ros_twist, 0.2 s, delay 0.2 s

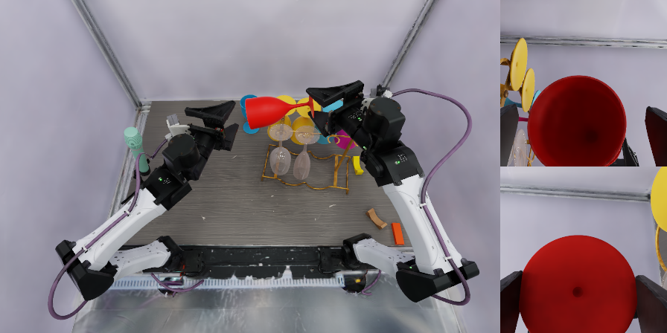R 311 -141 459, 90 43 -12, -4 -20 -98, 75. L 296 74 430, 94 -33 0, 1 4 100, 87. Camera -162 11 973, 49 2 -87, -1 -100 -3

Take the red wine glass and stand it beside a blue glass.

right_twist: {linear: {x: 0.010, y: 0.023, z: -0.015}, angular: {x: 0.08, y: 0.01, z: -0.06}}
right_gripper: {position: 0.061}
left_twist: {linear: {x: -0.014, y: -0.002, z: 0.005}, angular: {x: -0.08, y: -0.01, z: 0.01}}
left_gripper: {position: 0.087}
